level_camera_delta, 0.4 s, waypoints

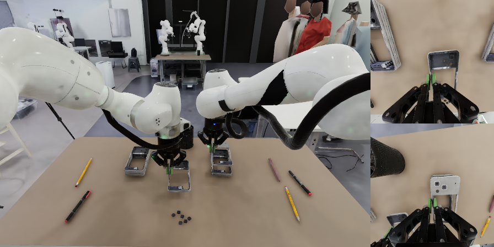R 118 518 758, 1 100 3, 100 -1 -7, 5. L -62 533 635, -1 100 2, 100 1 3, 5. Camera 585, 0 46 89, 100 0 0

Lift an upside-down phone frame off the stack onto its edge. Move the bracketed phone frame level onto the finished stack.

R424398450501498554495 L405476604499506501495
